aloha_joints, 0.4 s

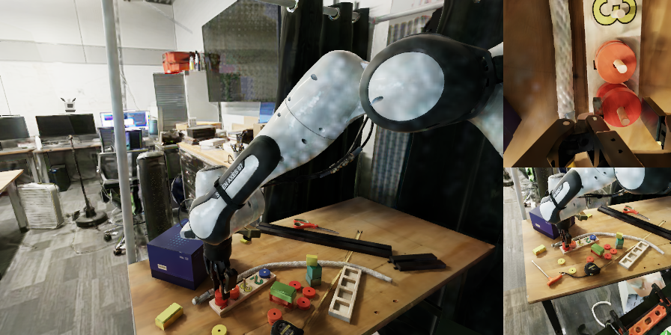R joints 12 37 -2 -103 3 138 -76, 635 123 50, -3 0 -100, -100 9 3, 35. Camera 136 456 551, 71 -65 -26, -68 -73 -3
[0.216, 0.644, -0.031, -1.797, 0.049, 2.410, -1.325, 0.43]

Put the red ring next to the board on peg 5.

[0.216, 0.680, -0.030, -1.772, 0.050, 2.419, -1.326, 0.25]
